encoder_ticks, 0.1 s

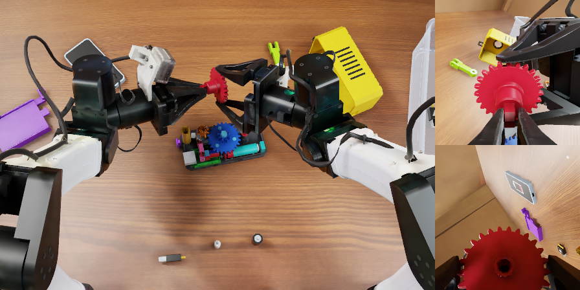R joints 22 101 45 31 -37 102, 376 10 141, 45 82 -34, -57 -3 -82, 63. L joints -9 100 40 33 58 -3, 365 52 146, 36 -91 -23, -80 -42 43, 8. Camera 19 35 906, 31 -2 -95, -1 -100 1
2296,3193,2559,2395,1631,3209,63,1943,3184,2508,2426,2704,2013,8

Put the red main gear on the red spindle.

2296,3193,2559,2395,1631,3208,21,1943,3184,2506,2429,2704,2012,0
